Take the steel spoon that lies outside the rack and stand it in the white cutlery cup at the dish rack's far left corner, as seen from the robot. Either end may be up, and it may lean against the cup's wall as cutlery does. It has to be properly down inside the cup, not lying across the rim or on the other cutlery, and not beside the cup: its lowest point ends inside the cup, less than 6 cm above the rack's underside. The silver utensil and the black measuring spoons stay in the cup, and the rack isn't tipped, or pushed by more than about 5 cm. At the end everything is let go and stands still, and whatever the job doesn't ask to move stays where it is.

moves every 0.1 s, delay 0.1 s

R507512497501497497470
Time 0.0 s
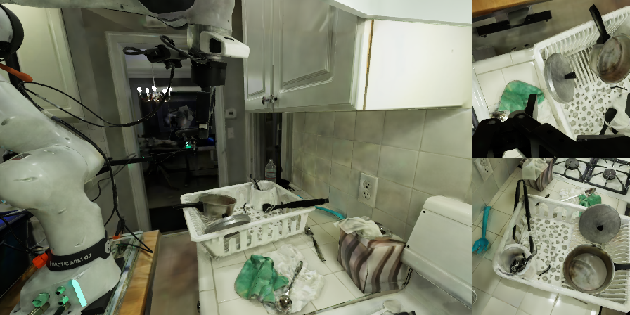C513 R478514372484596523499477597090e370450349

R515524493503493494470
R526543488505489491474
R531552486506487489484
R534555487506486487493
R533553488506486487500
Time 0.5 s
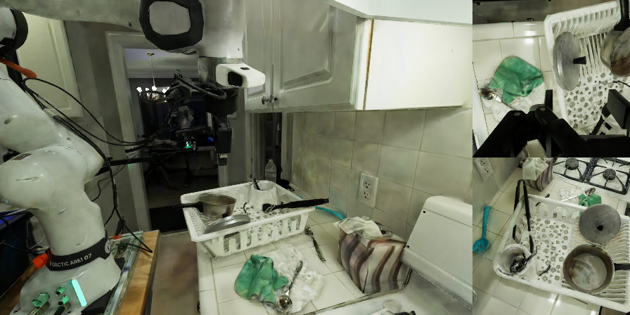C513 R489532367493596528479472593060e375449348

R533551488506486488500
R533552487507486488500
R534553487507486487500
R534553487507486487500
R534552487506486488500
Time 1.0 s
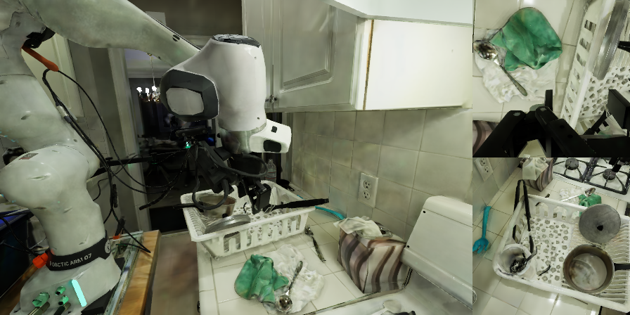C513 R505560360506592538448470580060e395448348

R536552487506485488500
R536551487507485487500
R536552487507486487500
R532545488506488488500
R528537490505490490500
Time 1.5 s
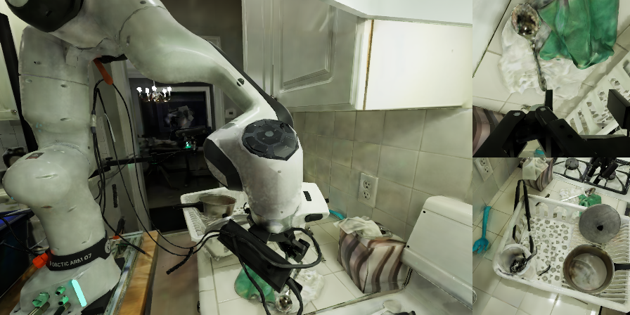C513 R521587353513585550424476560060e428453358

R519522495504493493500
R513515496503495495500
R506508498502497498500
R504502501
R502498501
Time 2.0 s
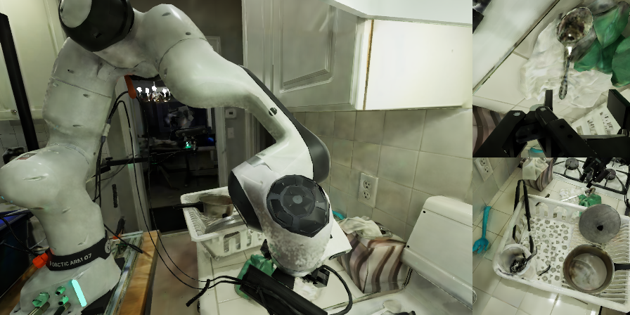C513 R528597351515581556416480551060e444463361

hold
hold
hold
R500512502500501500460
R500524503500501500460
R501533505499501500460
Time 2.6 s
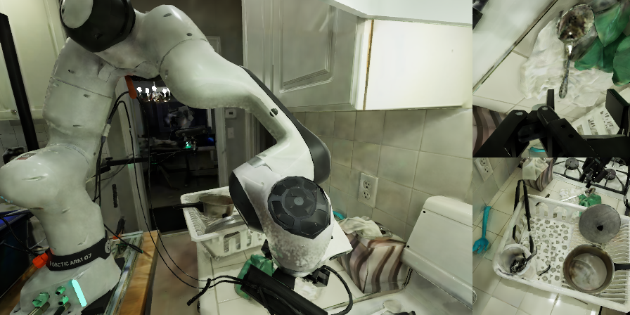C513 R529599352516581557417480551052e445463361

R504529507499500499468
R505517506500500499477
R503512503500501499487
R502507500
R502506500
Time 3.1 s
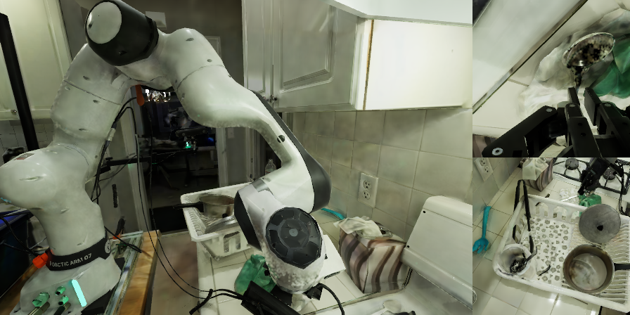C513 R529610354516581556417481552015e451469362

R501503500
R502502499
hold
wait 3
R500503500
R500504500
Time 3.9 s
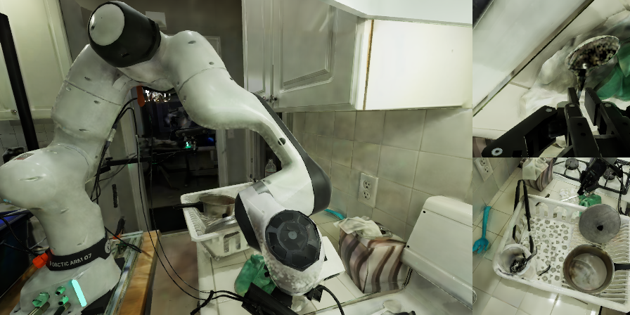C513 R529611354517581556417481552015e452470363

R500504500
R500502500
hold
hold
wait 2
R500501500500500500485
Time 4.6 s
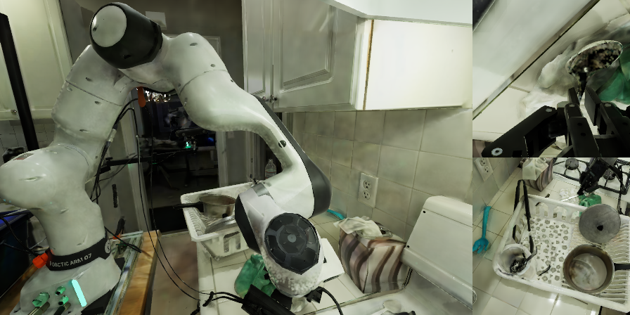C513 R529612354517581556417481552015e453470363

R500500500500500500485
R500500500500500501488
R500500500500500501494
R500495500500499500494
R500490500500499500494
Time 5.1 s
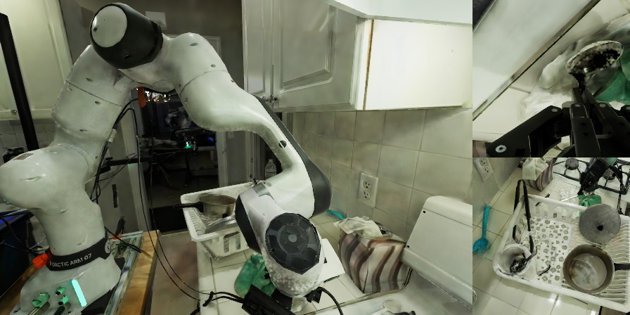C513 R529612354516581556417481552006e452470363

R500480500
R499472500
R498472500
R497477500
R497489500
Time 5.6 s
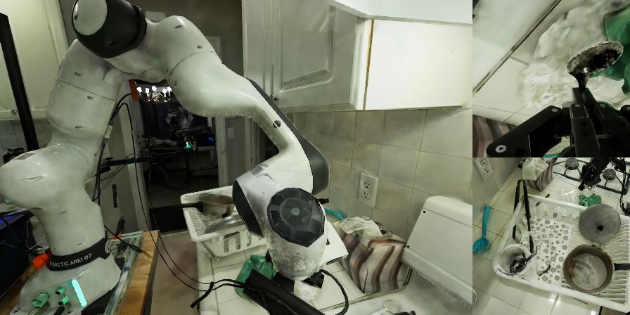C513 R530602354516581556417481552006e447465362

R498496500
hold
hold
hold
hold
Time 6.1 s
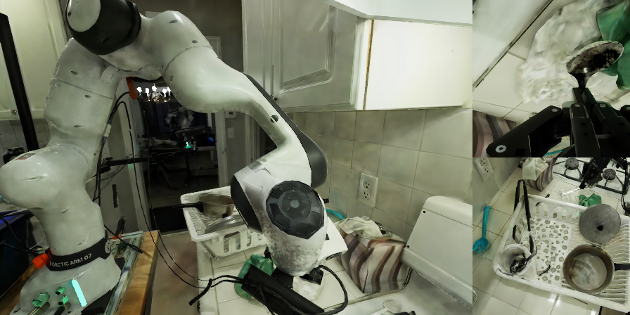C513 R529600354516581556417481552006e445464361

R500491500501502502494
R500484500502504504494
R500469501504507510494
R499463500505510514494
R500464500507513520494
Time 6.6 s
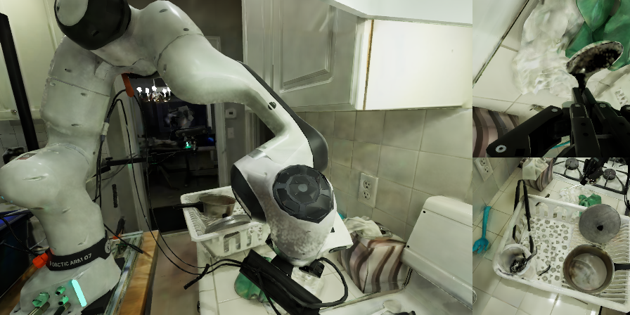C513 R529592354512581558424470558006e442461360

R499470500508516523494
R499478502508517524494
R501480504508517524494
R500477515509517524494
R501473522509517524494
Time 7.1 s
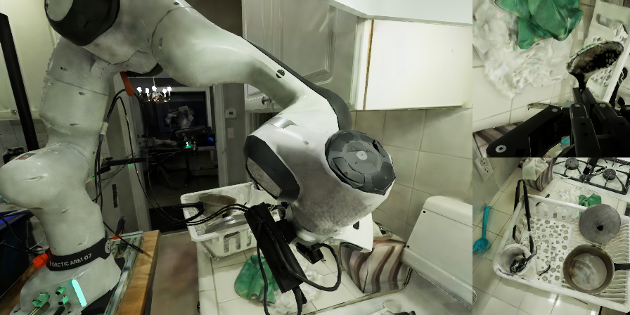C513 R528577357499574568465436569006e441460359

R502468534508517523494
R501466540508517523494
R501469546509517523494
R501473548509518523494
R501482552509518523494
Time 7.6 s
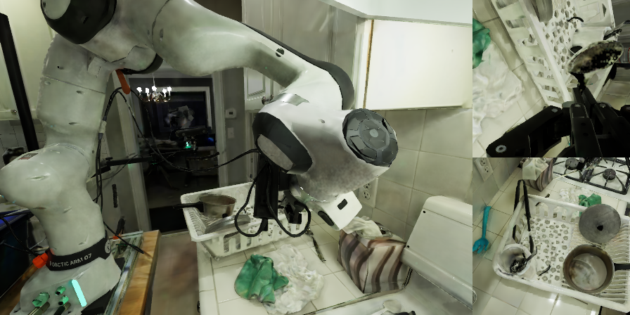C513 R528561376492560580520423560006e438459360

R501487556508518522494
R501492558508518522494
R501493558508518523494
R501493559509518523494
R502494559509519523494
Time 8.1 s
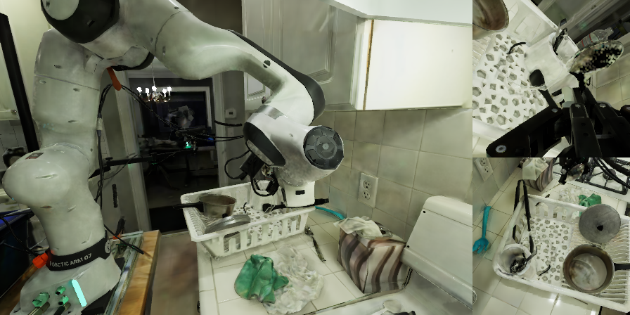C513 R528555406497544590568436535006e434456364

R501497561508518522494
R501498562507517521494
R503502563507516520494
R502506562507515518494
R502507552505512514494
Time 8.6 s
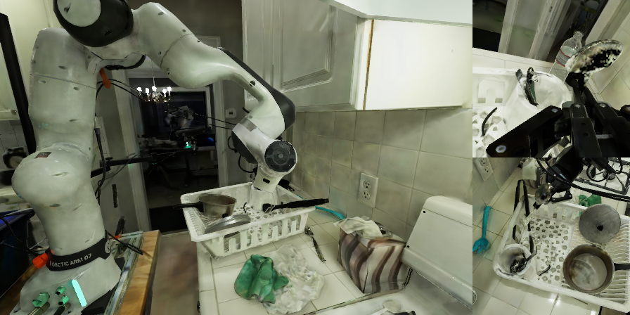C513 R528554438509533594594467502006e430455370

R503507543504510512494
R504503529503508508494
R503503521502505505494
R502502509501503503494
R502500502
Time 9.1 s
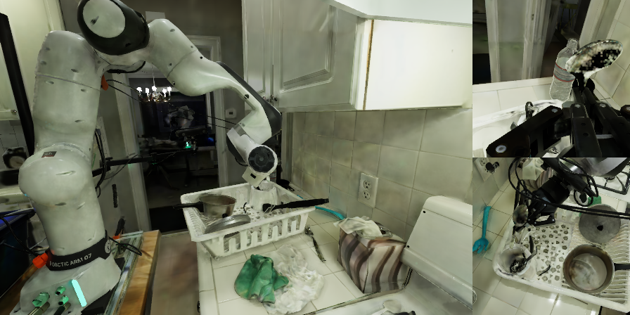C513 R528557456516529594598484488006e431457376

R502501499
hold
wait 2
R501513502498500501494
R502526503496500502494
R504542506494499503494
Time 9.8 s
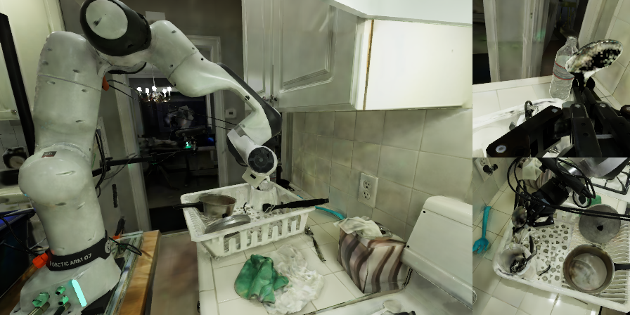C513 R528560456517531594598486487006e432458378

R505548507494499503494
R505540506494499502494
R504528505496500502494
R503514503
R502511502498500501494
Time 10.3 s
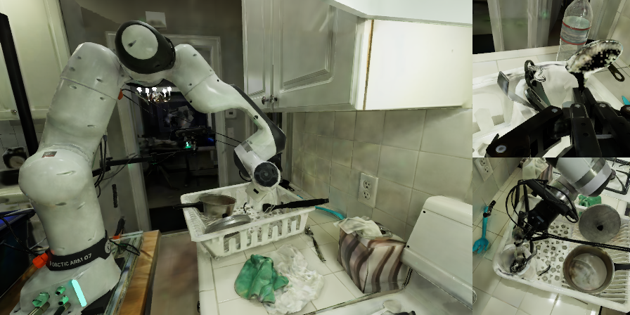C513 R529579459514540590599489490006e441465385

R501506500
hold
hold
hold
hold
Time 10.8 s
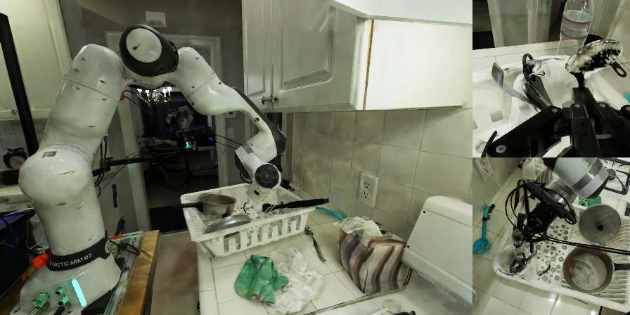C513 R530581459514542590599489490006e442467386

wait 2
R500500500500500500536
R500500499500500500536
R500499498500500500533
R500499497500500500524
R499496493500500500515
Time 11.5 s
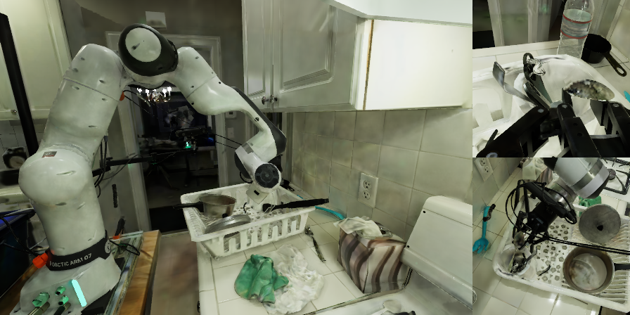C513 R530581459514542590599489490031e441466385

R498494489500500500506
R497486476
R496481467
R495476461
R494476463
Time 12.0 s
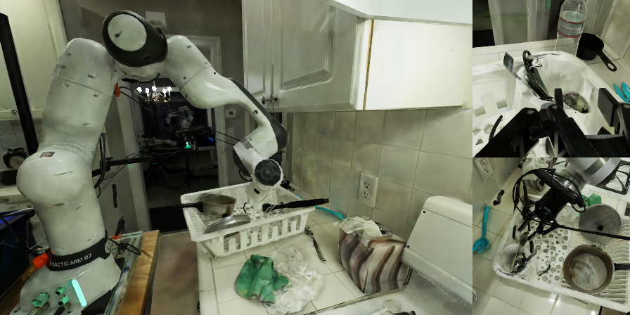C513 R529575447514542590599489489042e438462380

R494482473
R496487481
R498495493
R499499498
hold
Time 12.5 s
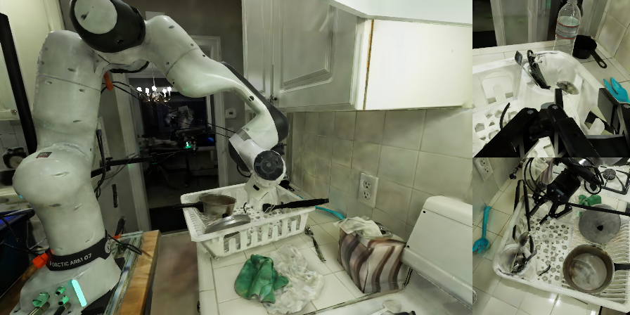C513 R528568436514542590599489490042e433457373

hold
hold
hold
hold
hold
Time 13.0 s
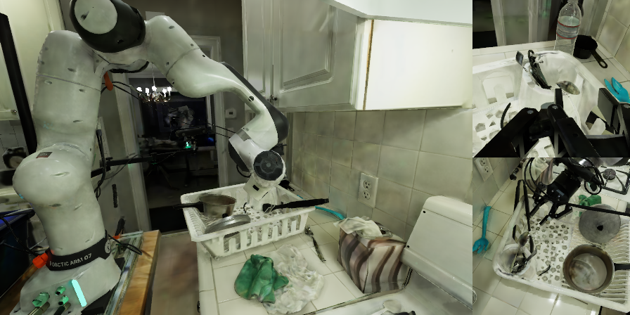C513 R527568437514542590599489490042e433457373

hold
hold
hold
hold
hold
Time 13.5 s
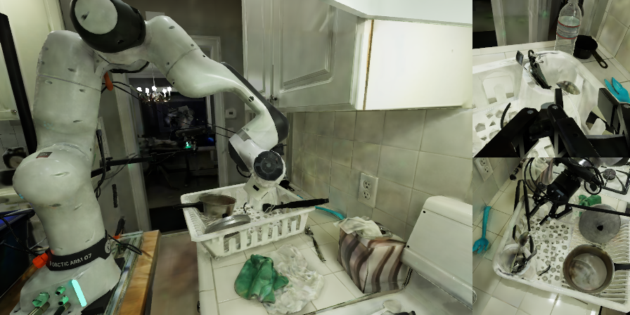C513 R527568437514542590599489490042e433457373

hold
hold
hold
hold
hold
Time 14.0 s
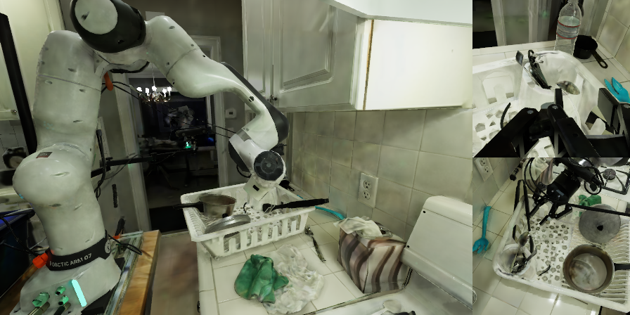C513 R527568437514542590599489490042e433457373

done
